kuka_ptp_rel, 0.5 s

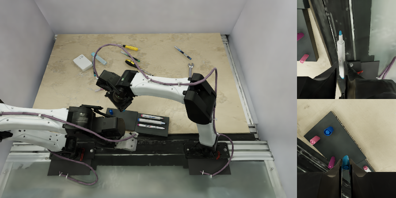R joints 66 111 93 -50 7 21, 174 80 101, 24 27 -93, 70 -72 -3, 11. L joints -89 63 50 -62 -1 9, 10 124 109, 1 -25 -97, -99 14 -4, 12. Camera -186 -36 830, 49 -1 -87, -1 -100 0

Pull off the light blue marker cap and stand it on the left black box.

R: PTP_REL {A1 -0.11, A2 -0.11, A3 -0.14, A4 0.08, A5 -0.14, A6 0.06}
R: GRIP(0.0)
L: GRIP(0.0)
